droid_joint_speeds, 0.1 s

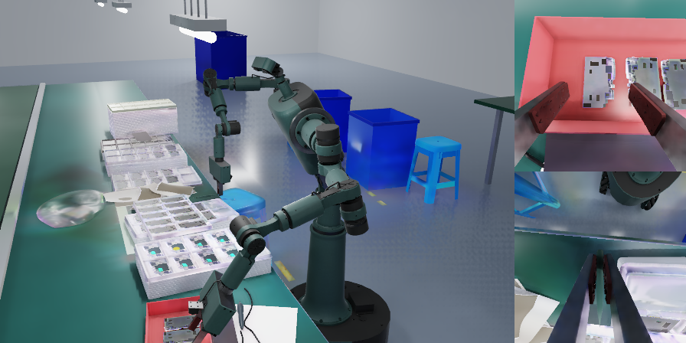R joints 29 87 138 103 79 -50 87, 500 -145 52, 0 0 -100, -28 96 0, 6. L joints -22 6 9 -69 -106 44 19, 640 820 77, 54 1 -84, 3 -100 0, 60. Base. Head 11 62. Camera 637 1837 871, -14 -93 -34, -99 15 0

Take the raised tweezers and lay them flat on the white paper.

[0.09, -0.03, 0.09, 0.06, 0.11, -0.08, -0.06, 1.00, 0.00, 0.00, 0.00, 0.00, 0.00, 0.00, 0.00, 0.30, 0.000, 0.000, 0.00, 0.00, 0.00]
